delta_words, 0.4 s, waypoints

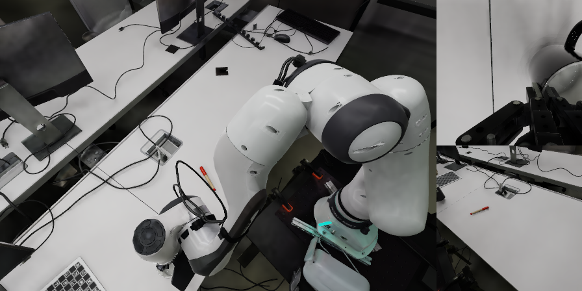R -138 813 78, 0 100 1, -56 1 -83, 6. Camera 929, 0 85 52, 100 0 0

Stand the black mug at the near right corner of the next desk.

R left 2 down 23 near 2 tipaway 0 close 6
